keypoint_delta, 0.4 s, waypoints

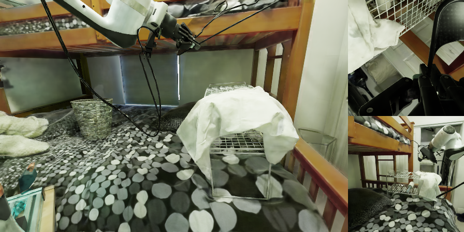R 92 -66 726, 82 48 30, 12 -67 73, 7. Camera 514, -1 29 96, 100 4 0

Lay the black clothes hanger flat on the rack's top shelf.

R508550495484521500483534493
